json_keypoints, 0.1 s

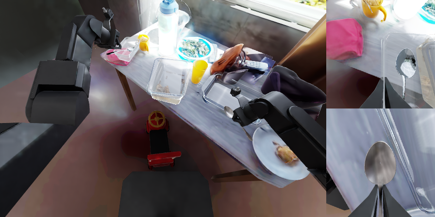R 457 -286 72, 18 8 -98, 46 -89 1, 7. L 776 222 186, 48 -35 -81, -36 -91 19, 1. Base. Camera 217 23 572, 50 -1 -86, -1 -100 1
{"right": {"points": [436.1, -296.4, 189.7, 451.2, -274.3, 72.0, 463.5, -298.3, 72.1]}, "left": {"points": [718.5, 263.8, 282.6, 771.8, 211.8, 187.9, 779.5, 231.3, 183.9]}, "base": [0.0, 0.0, 0.000]}

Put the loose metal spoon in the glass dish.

{"right": {"points": [476.7, -295.2, 215.0, 490.1, -269.8, 98.1, 502.8, -285.2, 97.9]}, "left": {"points": [718.5, 263.8, 282.6, 772.1, 212.4, 187.8, 779.2, 230.7, 184.1]}}
